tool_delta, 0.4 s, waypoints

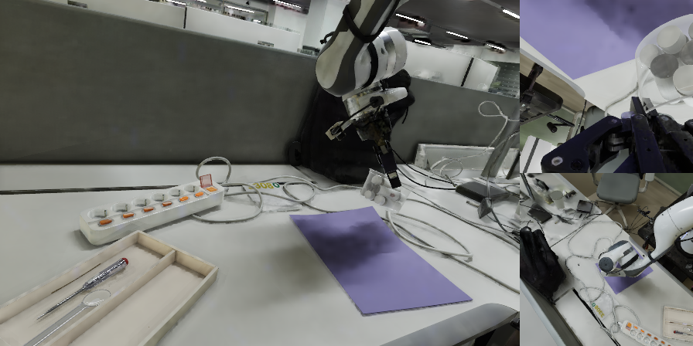R 353 213 645, 52 80 -30, 33 14 93, 6. Camera 366, 6 36 93, 98 -18 0

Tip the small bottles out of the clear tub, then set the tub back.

R560387451519520505494
